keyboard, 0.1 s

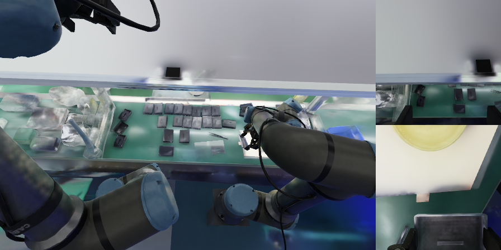R 303 957 436, -52 82 -22, 12 -19 -97, 78. L -208 282 406, 1 87 50, 100 2 -5, 88. Camera 1023, 1 87 49, 100 -1 0

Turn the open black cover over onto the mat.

R> a7 r18 s13 k5 e9 j6 x10
